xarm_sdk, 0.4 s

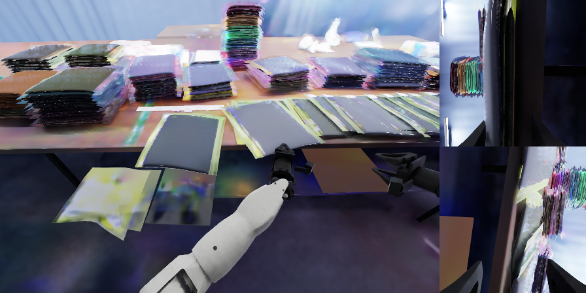R 551 -459 67, 85 40 -34, 31 15 94, 54. L 685 -197 7, 95 -31 -6, -7 -1 -100, 35. Base. Head 0 44. Camera 158 56 513, 73 1 -68, 0 -100 -2
right.set_servo_cartesian([551.4, -458.7, 66.6, 110.1, 0.0, 115.4])
right.set_gripper_position(510)
left.set_servo_cartesian([684.5, -197.3, 6.5, -93.5, -1.9, -107.8])
left.set_gripper_position(329)
base.move(0.0, 0.0, 0.0)
head.move(0.0, 43.8)

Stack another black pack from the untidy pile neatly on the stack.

right.set_servo_cartesian([551.4, -458.7, 66.4, 110.1, 0.1, 115.3])
right.set_gripper_position(512)
left.set_servo_cartesian([685.8, -198.6, 21.5, -89.3, -0.3, -105.6])
left.set_gripper_position(0)
